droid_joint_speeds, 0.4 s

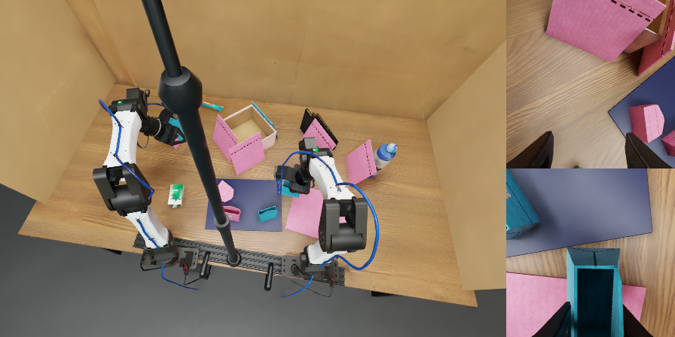R joints 8 90 64 -61 -11 -75, 275 -180 104, 1 20 -98, 99 -13 -1, 30. L joints 14 105 100 -75 34 40, 389 251 219, 27 -50 -82, -52 -79 31, 47. Camera -126 -47 1003, 46 2 -89, 8 -100 1

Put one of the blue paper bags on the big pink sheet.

[-0.51, -0.04, -0.06, -0.03, 0.00, -0.32, 0.80, 0.00, 0.00, 0.00, 0.00, 0.00, 0.00, 0.52]
